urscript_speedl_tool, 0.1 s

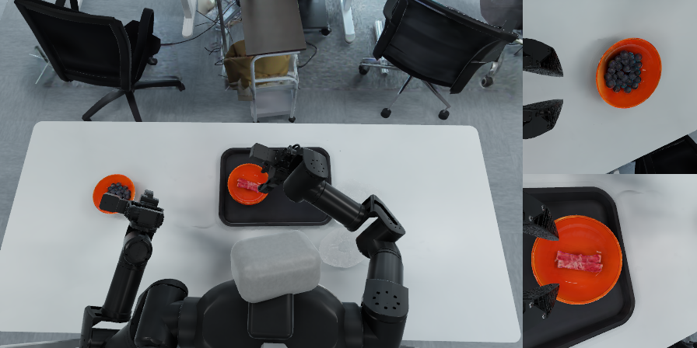R -18 1230 459, -45 89 9, 20 0 98, 56. L -416 1226 382, -33 83 45, 33 -35 88, 29. Camera 1350, -1 93 36, 100 1 0

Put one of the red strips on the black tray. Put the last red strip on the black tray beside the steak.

speedl(in_tool([0.010, -0.030, 0.028, 0.03, 0.00, -0.06]), a=5) # right
rq_move(106) # right
speedl(in_tool([0.206, -0.164, 0.068, 0.31, 0.14, -0.58]), a=5) # left
rq_move(162) # left
